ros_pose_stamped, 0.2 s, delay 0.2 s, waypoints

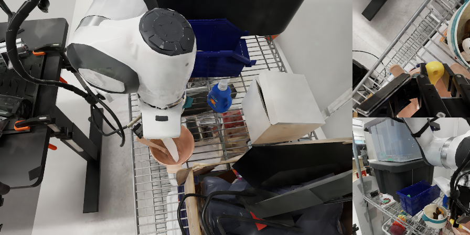R 648 -155 76, -13 9 -99, 71 71 -3, 26. Camera 689 -403 611, 2 45 -89, 100 -6 0
pose: {position: {x: 0.6483, y: -0.1550, z: 0.0755}, orientation: {x: -0.382, y: -0.921, z: -0.017, w: 0.077}}
gripper: {position: 0.0264}

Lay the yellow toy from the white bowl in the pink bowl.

pose: {position: {x: 0.6530, y: -0.1562, z: 0.0741}, orientation: {x: -0.382, y: -0.922, z: -0.017, w: 0.064}}
gripper: {position: 0.0004}
